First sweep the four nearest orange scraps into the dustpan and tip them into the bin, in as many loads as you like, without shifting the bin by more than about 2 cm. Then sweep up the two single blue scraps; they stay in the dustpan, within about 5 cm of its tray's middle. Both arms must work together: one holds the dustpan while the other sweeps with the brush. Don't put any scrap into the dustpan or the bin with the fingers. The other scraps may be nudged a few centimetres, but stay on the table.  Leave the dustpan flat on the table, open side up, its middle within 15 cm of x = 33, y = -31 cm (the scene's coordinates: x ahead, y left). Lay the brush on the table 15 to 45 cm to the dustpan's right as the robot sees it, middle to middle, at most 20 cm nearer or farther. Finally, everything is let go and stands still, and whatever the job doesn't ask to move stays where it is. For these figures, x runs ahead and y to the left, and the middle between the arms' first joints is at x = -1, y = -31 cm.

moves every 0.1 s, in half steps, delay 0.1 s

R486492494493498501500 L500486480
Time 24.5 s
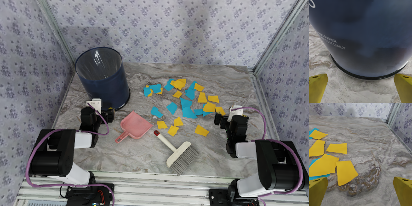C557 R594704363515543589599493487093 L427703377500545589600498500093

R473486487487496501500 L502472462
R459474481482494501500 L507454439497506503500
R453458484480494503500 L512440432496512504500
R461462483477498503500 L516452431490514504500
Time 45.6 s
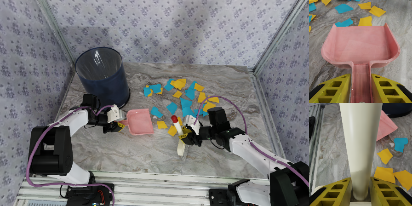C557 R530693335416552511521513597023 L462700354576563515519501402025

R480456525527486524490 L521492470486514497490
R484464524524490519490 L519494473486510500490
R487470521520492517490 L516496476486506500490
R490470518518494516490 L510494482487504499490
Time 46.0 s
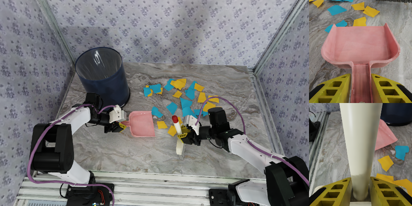C557 R529693336412546509516511598023 L464700353576564510513500401025

R490466521517494514490 L509492483487504499490
R490462521518496513490 L509492483487504496490
R490462521518496513490 L509492483487504496490
R491464520517496511490 L509492483487504496490
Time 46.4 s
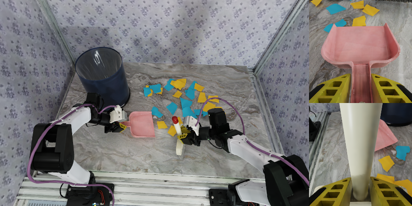C557 R528694336411545509515510598023 L464700353575565510512500401025

R491464520515496513490 L510492482487502496490
R491464520515496513490 L509492483487502496490
R491464520515496513490 L509492483487504496490
R493464518514496511490 L509492483487504496490
R491466517514496511490 L509492483487504496490
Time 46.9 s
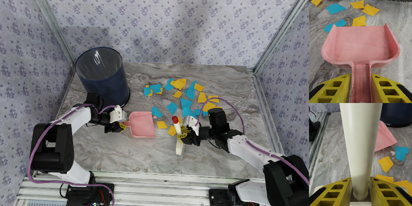C557 R528693336411545509515509598023 L464700353575565510512500401025

R491466517514496511490 L510492482487502496490
R491466517514496511490 L509492480487502496490
R491466517514496511490 L507494482487502496490
R491466517514496511490 L507494482487502496490
R491468517513496510490 L506494483489502494490
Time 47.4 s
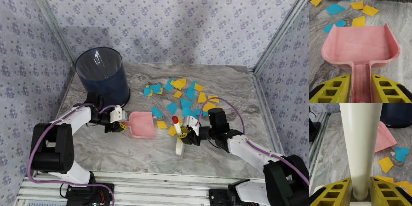C557 R528693336411544509515508599023 L464700352575566509512500401025

R493472516511498509490 L507494484489502494490
R496478513508498506490 L507494484490502496490
R496482513507500504490 L507494484489502494490
R497484511506500503490 L507494484489502494490
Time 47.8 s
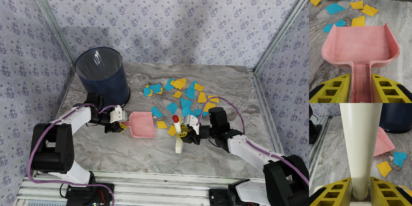C557 R528691337409541510513506599023 L464700352575566509512500401025

R497486511506500503490 L507494484490502496490
R497486511 L507494484489502494490
R497486511 L507494484489502494490
R497486511 L507494484489502494490
R497486511 L507494484489502494490
R497486511 L507494484489502494490
R499488510 L506494486490502496490
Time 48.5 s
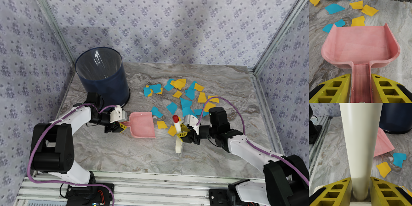C557 R528691337409541510513505599023 L464700352575566508512499401025

R499488510 L506496489493502496490
R497490508 L506496492496502496490
R499490507 L506496494
R497492506 L507496496
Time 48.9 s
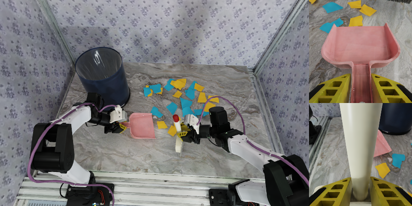C557 R528690338409540510513504599023 L464700351575566506512496401025

R497492506 L507494496
R497492506 L507494496
R497492506 L506494497
R497492506 L506494497
R497492506 L506494497
R499494504 L506496497
R499496501 L506496497
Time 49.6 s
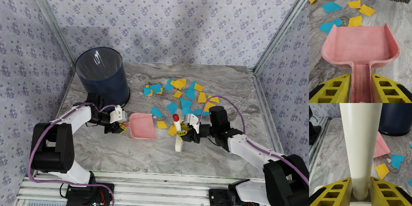C557 R527689338409540511513504599023 L465700351575566506512495401025

L504496499
L506494497
R501500499499496499490 L513502496
R504500499499494499490 L518510496500502494490
R507502496497490497490 L517518494500502494490
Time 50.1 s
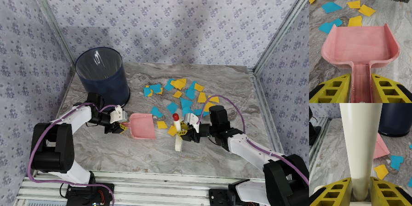C557 R527689339409539510512503599023 L465700351575566505511495401025

R510510490496488496490 L511528497
R509516483494488494490 L506536494
R509518480493486493490 L504538496
R510516479492486494490 L504536496
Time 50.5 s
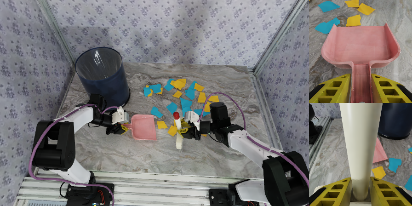C557 R528688340409540507508501600023 L466703350575566504510495401025

R510516482492486494490 L506534497
R510516479492488494490 L506524497
R509516475492488494490 L506516497
R509516475492488494490 L503512494
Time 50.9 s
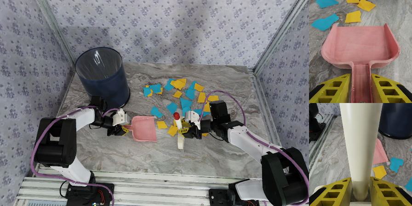C557 R529688341409541503503500600023 L467706351576565505510495401025

R510516476490486496490 L503512492
R510526479490488496490 L501512490
R509534477489490497490 L503512489
R506540475490494499490 L503512489
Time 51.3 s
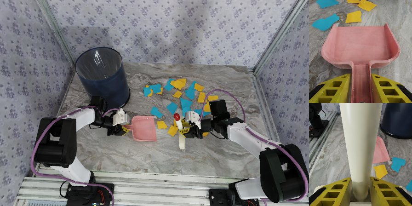C557 R529689341410543499499500600023 L467706351576565505510496401025

R504538476490494499490 L503512489
R504536476490496499490 L501510490
R504534476492496500490 L501512490
R506534475492498500490 L501508493
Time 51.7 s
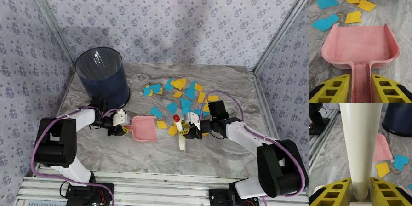C557 R529692341410543497498501600023 L467707351576564505510496401025

R504534476493498499490 L501508493
R506538477492498500490 L501508493
R504536479492498500490 L501508493
R506532477492498500490 L501508493
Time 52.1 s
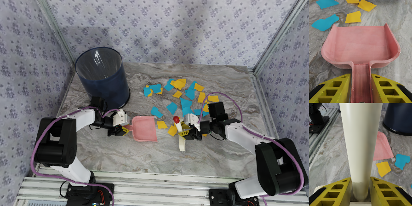C557 R529694340410543497497501600023 L467707351576564505510496401025

R506524477493498499490 L501508493
R506520477493498499490 L500506494
R504520476492498500490 L499506496
R504520476492498500490 L499504496
